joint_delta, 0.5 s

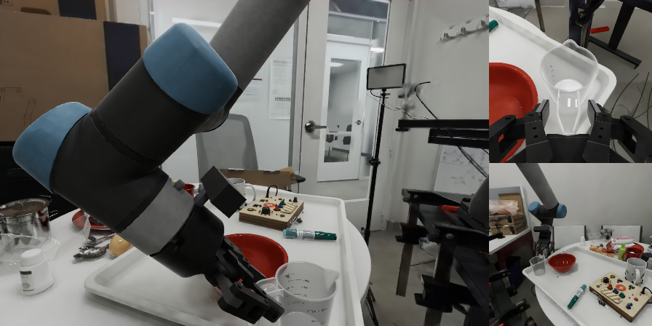R joints -159 -50 103 -100 -103 167, 362 226 83, -54 -46 -71, -64 76 0, 48. Camera 275 488 307, 39 -90 -18, -92 -40 1

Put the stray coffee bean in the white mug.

R504486467551503503501
